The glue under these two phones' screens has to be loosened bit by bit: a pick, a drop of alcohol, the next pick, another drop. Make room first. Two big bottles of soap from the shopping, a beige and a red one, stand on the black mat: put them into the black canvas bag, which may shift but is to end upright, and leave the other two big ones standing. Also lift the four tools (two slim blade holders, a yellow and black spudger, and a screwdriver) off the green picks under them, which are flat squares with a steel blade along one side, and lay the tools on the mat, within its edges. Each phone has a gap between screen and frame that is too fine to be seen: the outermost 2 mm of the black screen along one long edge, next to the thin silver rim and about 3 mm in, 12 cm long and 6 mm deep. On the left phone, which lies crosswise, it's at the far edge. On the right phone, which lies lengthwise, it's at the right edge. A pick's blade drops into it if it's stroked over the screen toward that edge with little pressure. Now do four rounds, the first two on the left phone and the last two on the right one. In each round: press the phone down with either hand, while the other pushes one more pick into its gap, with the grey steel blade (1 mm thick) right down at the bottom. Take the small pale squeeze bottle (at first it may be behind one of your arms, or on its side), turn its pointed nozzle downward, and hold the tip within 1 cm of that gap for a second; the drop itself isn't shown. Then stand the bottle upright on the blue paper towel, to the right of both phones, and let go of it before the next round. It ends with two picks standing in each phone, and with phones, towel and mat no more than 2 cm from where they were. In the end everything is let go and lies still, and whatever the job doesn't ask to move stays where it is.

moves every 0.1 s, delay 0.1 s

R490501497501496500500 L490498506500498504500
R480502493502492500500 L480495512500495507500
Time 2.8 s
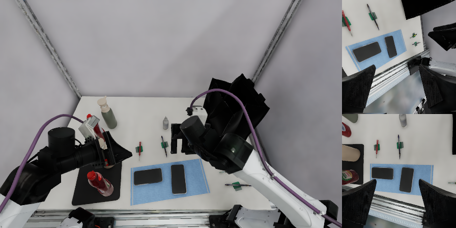C551 R507638326473567570596520517087 L454635311562551560572433483086

R468502489503486499483 L469491518501493511500
R459502487505482499483 L462484522503492514500
R462500492506484500488 L467484516503494513500
R461499492506484501500 L466486514503495514500
R460497492507484502500 L463488514502494515500
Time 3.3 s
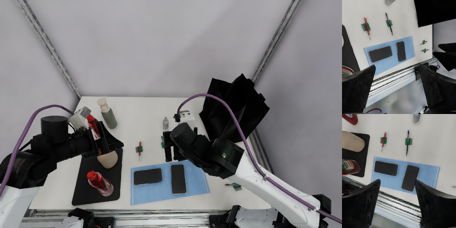C551 R498641320465567566593517532070 L444633319548560564581442493086

R456497490507482502500 L458486517502493516500
R453498489507481502500 L457484519502493516500
R453498489507481502500 L456486518501493517500
R452498488508481502500 L456487517501493517500
R452497487508481503500 L455486516501493517500
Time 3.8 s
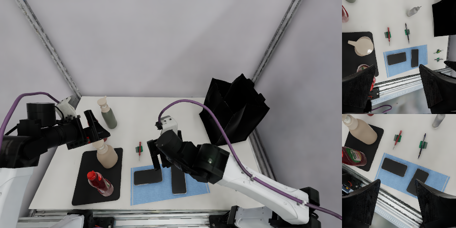C551 R485642315453564560585515551070 L428630327530567568590456504086

R452496487508480503500 L455486516501493517500
R452496487508480504500 L454485517501493517500
R451496487508480504500 L454485517501493517500
R450495485508480504500 L454485517501493517500
R450494485508480505500 L454485516501493517500
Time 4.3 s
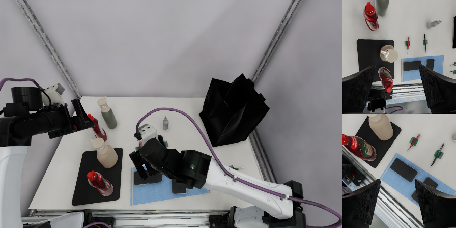C551 R471646309441562552572511569070 L412626335509571570595473514086

R447492484509479506500 L456485515501493517500
R445488484509479507500 L456485515501493516500
R447485485509480508500 L461485512500494514500
R444484486509480509500 L465486510500495513500
R444485487509480509500 L469487508500495512500
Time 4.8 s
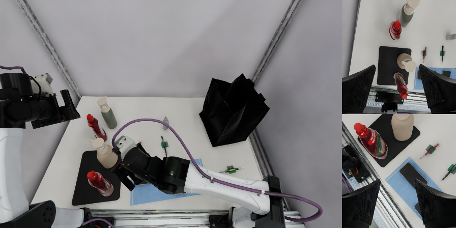C551 R456652303433562540555506583070 L396622341491572569597489524086

R442486487509480509500 L471489507501496511500
R444488488509482509500 L479490503501497508500
R449488490508484509500 L486491501501498506500
R455486492507487509500 L493490499502499504500
R460483494506489509500 L495491498502500503500
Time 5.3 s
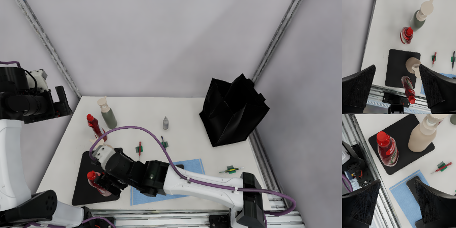C551 R441657299426560530539501592070 L389621344482572567596498528086

R465482496505491509500 L496492498502500502500
R470483497504493509500 L497492498
R473484498504495509500 L497492499
R476484499503496508500 L498495499
R476482499503496508500 L498498499
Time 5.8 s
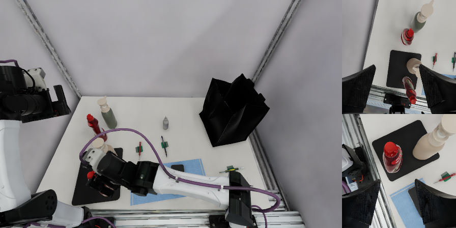C551 R434659299424559527533500594070 L388619344481570568596499528086

R476481499503496508500
R477482499503497508500
R480483499503497508500
R482482498503497508500
R484480498503497508500
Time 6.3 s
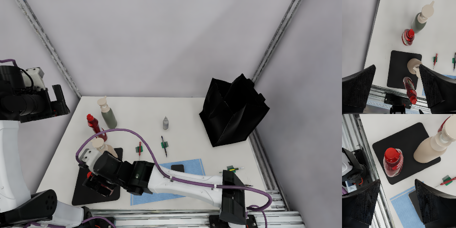C551 R430661299423558526532500595070 L388619344481570569596499528086

R485479497503497508500
R485480497503497508500
R485480497503497508500
R487482498503498507500
R491487498502498505500
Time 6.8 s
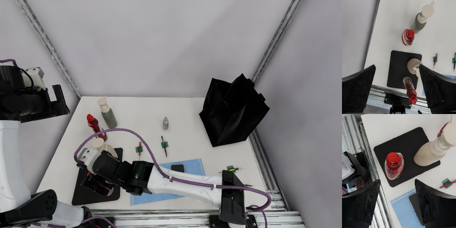C551 R428658299421555526531500595070 L388619344481570569596499528086

R496494499
hold
R501502500
R501503500
R501503500
R501502500
R501502500
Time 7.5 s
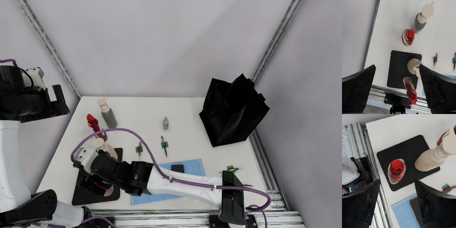C551 R426655298418551525529500596070 L388619344481570569596499528086

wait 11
R493506502
R486510504
R486510504
R486510505
R488505504
R486500504
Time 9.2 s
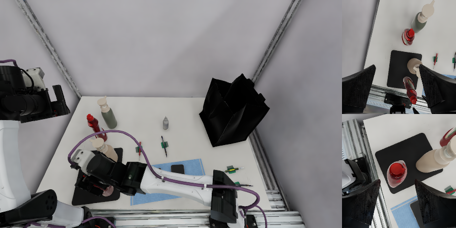C551 R422661299419554525529499596070 L388619343481570568596499528086

R487499504
R488500504500500502480
R489499504500500502480
R490499504500500502485
R491499504
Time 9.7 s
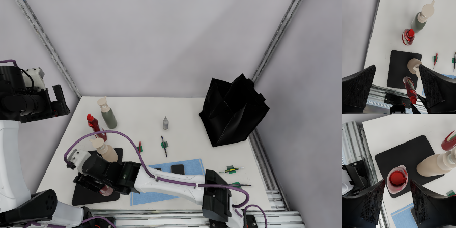C551 R418663300419554525529499596051 L388619343481570568596499528086

R492499503
R494498503
R496497502
R498495502
R498495502
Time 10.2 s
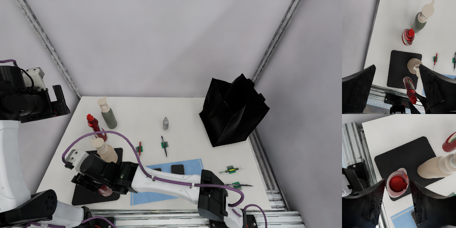C551 R416664301419554525529499596051 L388619343481570568596499528086

R499495502
R500498501
hold
hold
hold
R500499501500500501460
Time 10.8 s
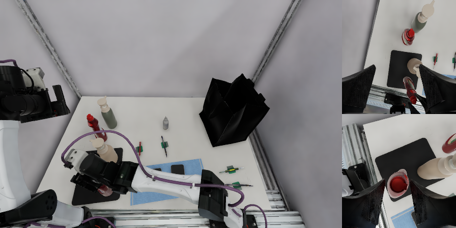C551 R416663301419553525529500596051 L388619343481570568596499528086

R500499501500500501460
R500499500500500501461
R500500500500500501470
R500500500501500501470
R500500500501500501470
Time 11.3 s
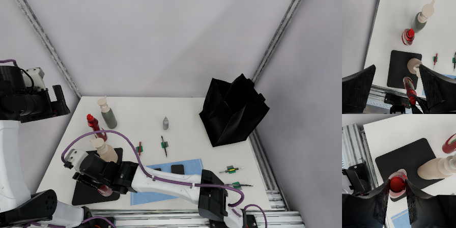C551 R416663301419553525529500596031 L388619343481570568596499528086

R500490500
R501480501
R507463502500502500490
R512447503500503501490
R525429506501505503490
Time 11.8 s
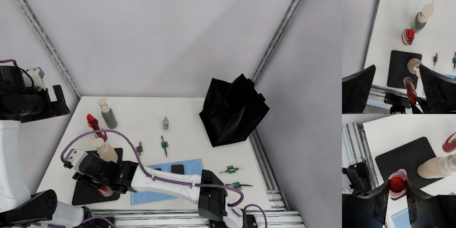C551 R417663300420555524529500596031 L388619343481570568596499528086

R534415509503508507490
R528421509503507510490
R521424509504506512490
R512426509505505515490
R521415511506507516490
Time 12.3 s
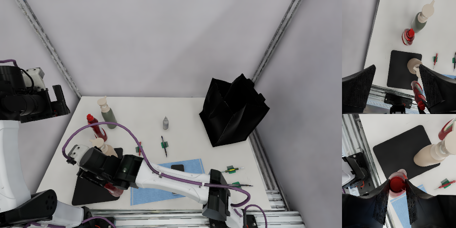C551 R425658301426563525531499595031 L388619343481570568596499528086

R519419509506507516490
R518421508506506516490
R512425508506505516490
R524419511506507516490
R521427510505507514490
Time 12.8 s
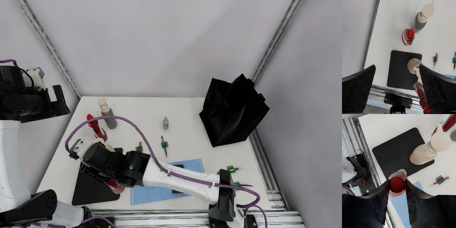C551 R428650302425561528534499594031 L388619343481570568596499528086

R520430509506506514490
R532418513507509516490
R526422511507507516490
R522429509506506515490
R534424512507509515490
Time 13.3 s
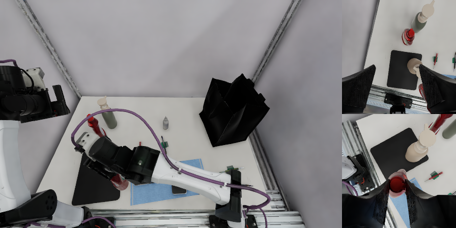C551 R435642304426559531538499592031 L388619343481570568596499528086

R546422516507511515490
R541428514506510514490
R533435512507508513490
R538433514507509514490
R546432516507511513490
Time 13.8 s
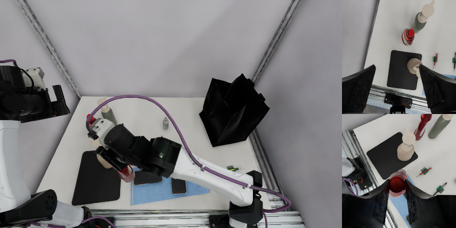C551 R445631309425554538545499589031 L388619343481570568596499528086

R542439514507510512490
R553429517508511514490
R540436512508509514490
R547435514509510514490
R554433517510512514490
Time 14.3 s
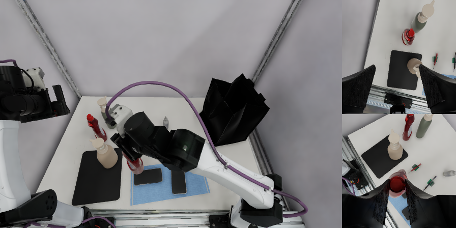C551 R458621314427551546553499585031 L388619343481570568596499528086

R545441514509510513490
R547441514509510513490
R544442511510509513490
R545442512510509512490
R537446509510507512490
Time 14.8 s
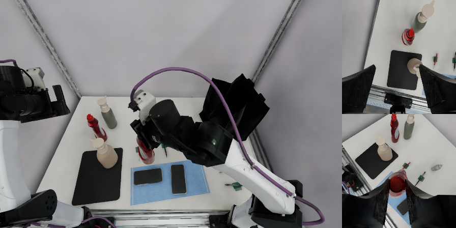C551 R472612321431547555562500579031 L388619343481570568596499528086

R540443509511507512490
R542438508513507513490
R546432508514508515490
R538434505514506514490
R529438500514504514490
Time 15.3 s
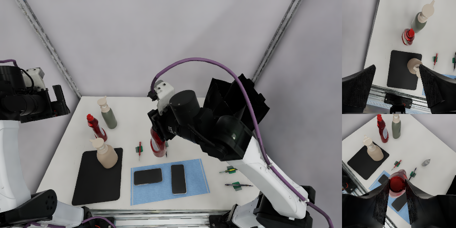C551 R484608327436545562569499572031 L388619343481570568596499528086

R529439499514503513490
R536440503514505513490
R545436506515507513490
R539438504515506513490
R530441498515504512490
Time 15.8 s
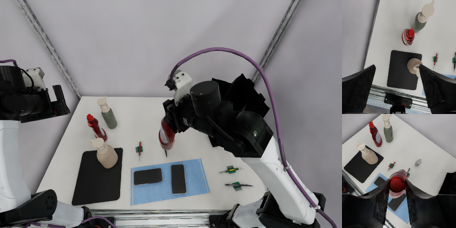C551 R494601332439542568574500567031 L388619343481570568596499528086

R529441496516503512490
R535441499516505512490
R544438503517507512490
R539439501517506512490
R528442495517503511490
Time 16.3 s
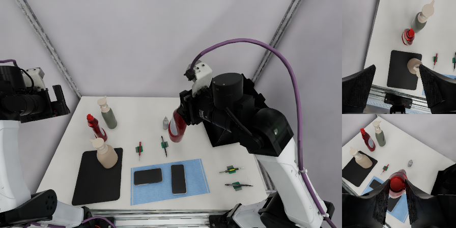C551 R504596336444538573579501561031 L388619343481570568596499528086

R527442494517503511490
R533441496517504511490
R542438501518506511490
R538441501519506510490
R537442500519506508490
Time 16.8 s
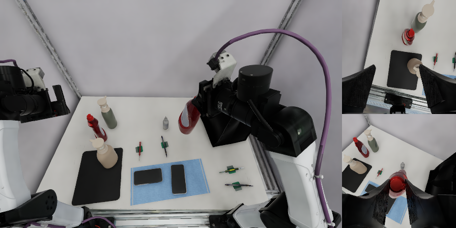C551 R516589340449532580585502553031 L388619343481570568596499528086

R534444499519504507490
R538440500520505508490
R530445501520504507490
R529449504519504505490
R528451507519504504490
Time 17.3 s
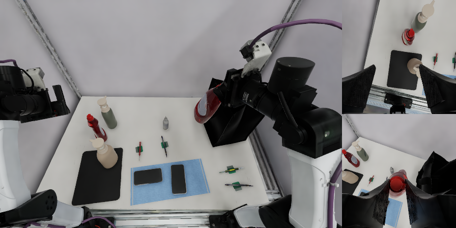C551 R532582344458525587590503543031 L388619343481570568596499528086

R533446509520504505490
R527448506520504504490
R528448507520504503490
R526448508521503501490
R530446510521503501490
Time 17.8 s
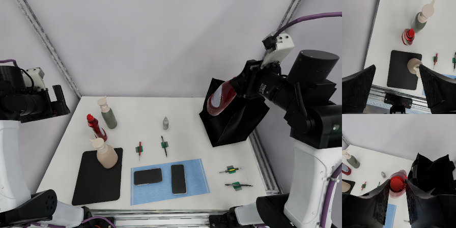C551 R544578350466521592594504534031 L388619343481570568596499528086

R525450507520503501490
R526454509520503500490
R524458511519503499490
R528456516520503498490
R523457516519503498490
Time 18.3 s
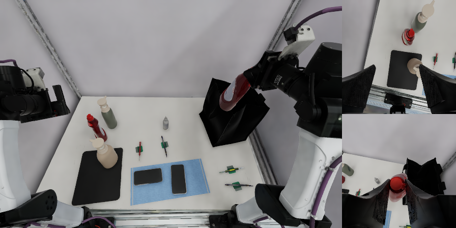C551 R556575356473516595596505527031 L388619343481570568596499528086

R524461520519503497490
R522462519519502497490
R524462520520503496490
R518461515519502496490
R517469521517502496490
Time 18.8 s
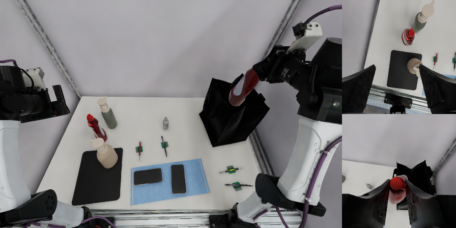C551 R567576366479514597598506520031 L388619344481570568596499528086

R514475521515501496490
R513476520515501496490
R513474518516501496490
R510470515517501495490
R507467511517501495490
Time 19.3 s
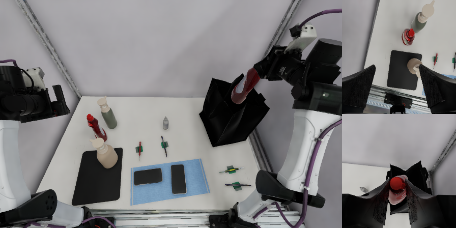C551 R573582374482516597598507517031 L388619344481570568596499528086

R504464508517500495490
R504463506517501495490
R504465506516501495490
R504468506516501495490
R505468505515501495490
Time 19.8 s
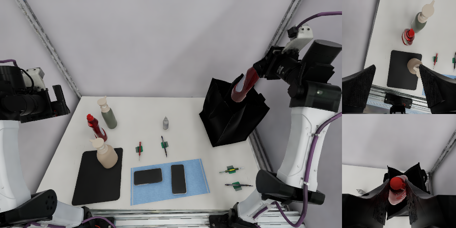C551 R574584378482515597598506517031 L388619344481570568596499528086

R504466504515501495490
R503460499516501495490
R502457497517501495490
R502457497517501495490
R502457497517501495490
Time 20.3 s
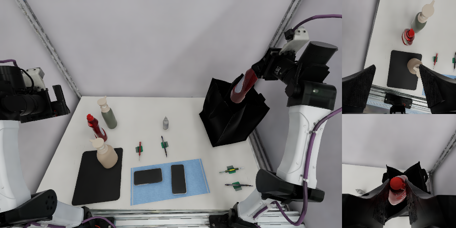C551 R575587380482517597598507517031 L388619344481570568596499528086

R502458497517501495490
R502460496516501495490
R501463496514501495490
R500469495512501496490
R499474494510500497490
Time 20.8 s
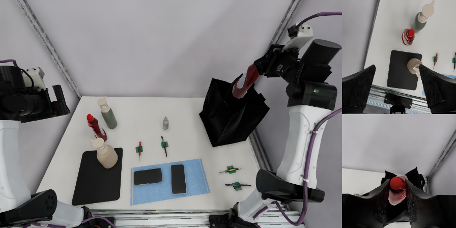C551 R576582382483510598599504516031 L388619344481570568596499528086

R498478493508500498490
R498483493505500498490
R498490494503500499490
R499496497
R500503500
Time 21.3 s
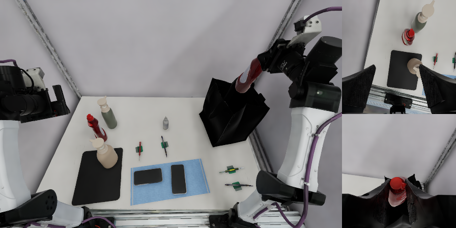C551 R575575380484502599599500516031 L388619344481570568596499528086

R500506502
R501507503
R500514508494500500490
R499521514491500500490
R498534520488500499490
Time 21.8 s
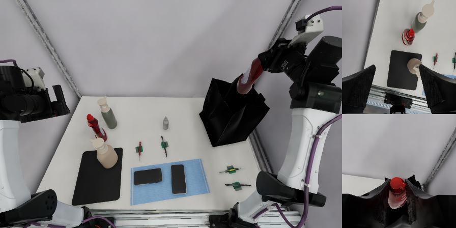C551 R575574379484501599599500516030 L388619344481570568596499528086

R499551528484501498490
R499557528482501499490
R496566531480500498490
R495572534478500497490
R495570532479501496490
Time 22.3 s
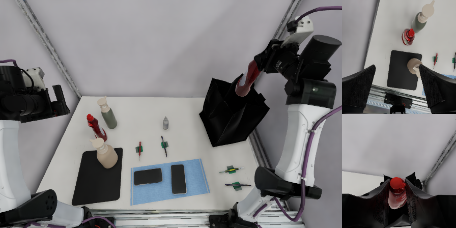C551 R574580383484508598599498516030 L388619344481570568596499528086

R495572533478501495490
R495574532477501494490
R497570528478501494490
R499569525478501493490
R500566520479501493490
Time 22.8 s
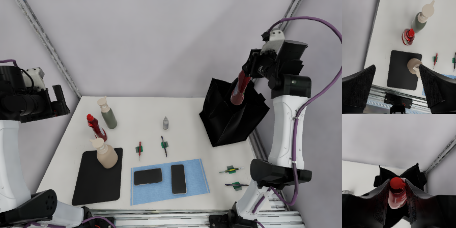C551 R572598394487526596599495515030 L388619344481570568596499528086

R500557515482500493490
R501558514482500492490
R502561514481500492490
R502561513481500493490
R504565513480500493490
